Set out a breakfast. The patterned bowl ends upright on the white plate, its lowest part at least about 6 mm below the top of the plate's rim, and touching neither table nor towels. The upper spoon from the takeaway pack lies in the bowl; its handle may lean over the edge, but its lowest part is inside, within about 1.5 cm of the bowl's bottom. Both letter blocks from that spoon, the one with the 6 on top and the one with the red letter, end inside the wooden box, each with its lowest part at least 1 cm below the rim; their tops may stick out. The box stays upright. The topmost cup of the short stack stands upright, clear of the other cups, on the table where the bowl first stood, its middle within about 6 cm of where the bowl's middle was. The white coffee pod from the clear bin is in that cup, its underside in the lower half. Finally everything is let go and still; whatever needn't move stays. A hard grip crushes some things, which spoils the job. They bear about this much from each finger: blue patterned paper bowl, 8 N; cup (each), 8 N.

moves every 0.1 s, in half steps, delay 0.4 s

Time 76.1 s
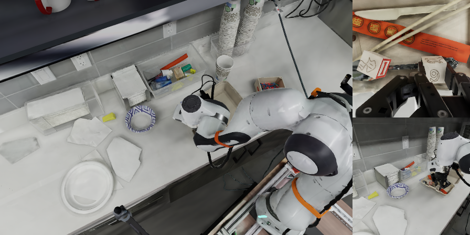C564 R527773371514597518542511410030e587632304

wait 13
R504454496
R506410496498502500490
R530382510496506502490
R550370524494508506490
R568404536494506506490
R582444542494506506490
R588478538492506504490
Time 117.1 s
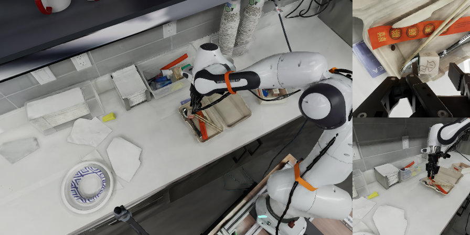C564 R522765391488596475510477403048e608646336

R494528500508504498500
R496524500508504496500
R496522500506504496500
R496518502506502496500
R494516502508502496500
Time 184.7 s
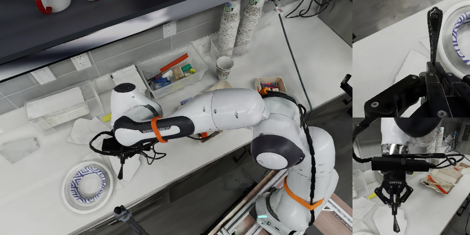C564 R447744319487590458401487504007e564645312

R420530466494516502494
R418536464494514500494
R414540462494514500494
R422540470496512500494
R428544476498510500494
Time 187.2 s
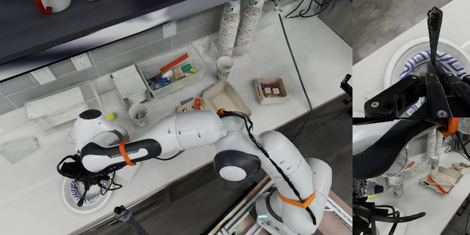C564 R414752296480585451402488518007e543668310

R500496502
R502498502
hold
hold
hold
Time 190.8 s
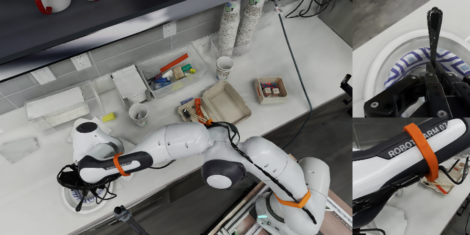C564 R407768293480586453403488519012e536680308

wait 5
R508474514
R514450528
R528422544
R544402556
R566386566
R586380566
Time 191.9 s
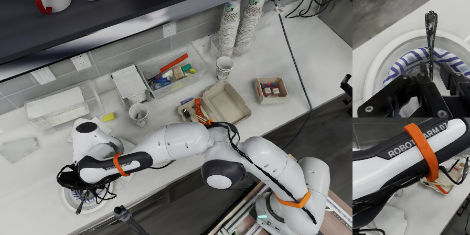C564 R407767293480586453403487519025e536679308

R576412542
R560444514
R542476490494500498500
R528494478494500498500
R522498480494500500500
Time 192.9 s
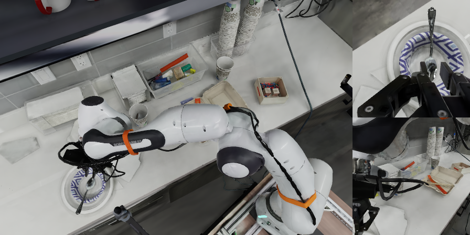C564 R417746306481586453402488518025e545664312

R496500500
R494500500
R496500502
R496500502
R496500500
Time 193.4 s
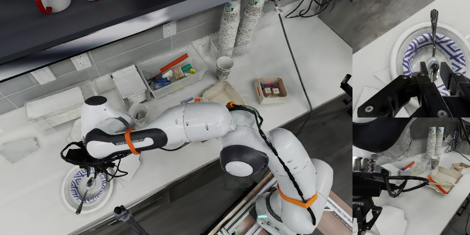C564 R419746306480586453403488519025e547662312

R496500500
R496500500
R496500500
R496500500
R496500500
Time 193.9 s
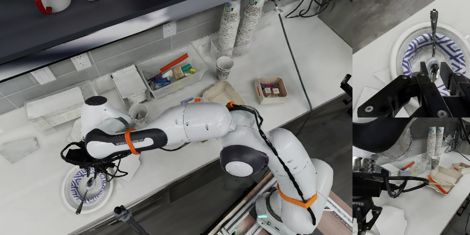C564 R419746306480586453403487519025e547662312

R496500500
R496500500
R496500500
hold
hold
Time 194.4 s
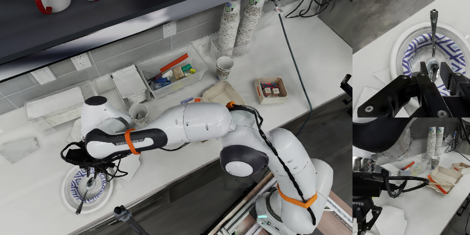C564 R419746306480586453403487519025e547662312

R498504500
R498504500
hold
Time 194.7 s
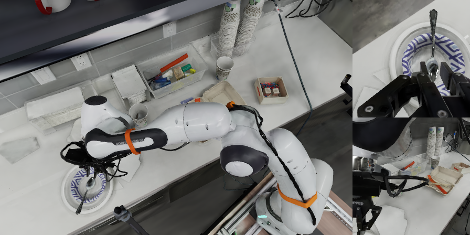C564 R419745306480586453403487519025e547662312

done
